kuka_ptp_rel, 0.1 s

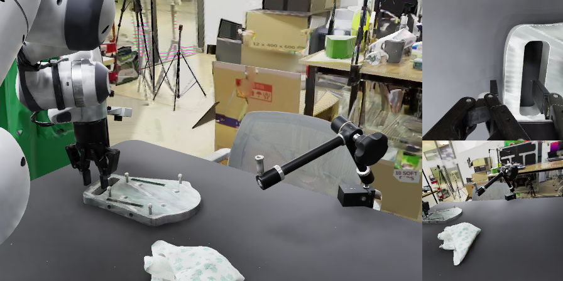R joints 30 58 16 -78 -18 132 -148, 543 478 31, -1 -2 -100, 32 -95 2, 42. Camera -78 -411 566, 71 60 -38, 64 -77 0

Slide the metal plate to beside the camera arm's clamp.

PTP_REL {A1 -0.02, A2 0.15, A3 -0.02, A4 -0.11, A5 -0.09, A6 0.26, A7 0.06}
GRIP(41.7)
